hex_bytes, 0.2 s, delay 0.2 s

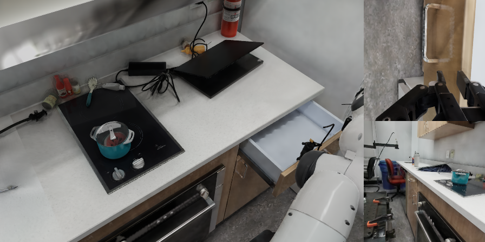R 610 911 725, -36 92 19, -55 -37 75, 24. Camera 1077, 0 74 67, 100 0 0

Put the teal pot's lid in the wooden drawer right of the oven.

8F19877568DD76081AB93
